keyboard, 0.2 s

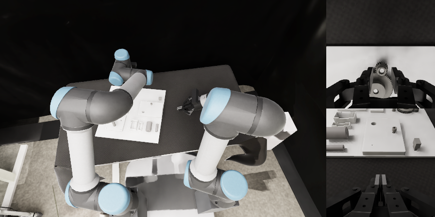R 84 1015 608, -78 62 10, 12 0 99, 1. L -236 1027 785, 0 100 1, 99 0 -13, 28. Camera 1085, -2 86 51, 100 2 0

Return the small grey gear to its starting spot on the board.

R> x1
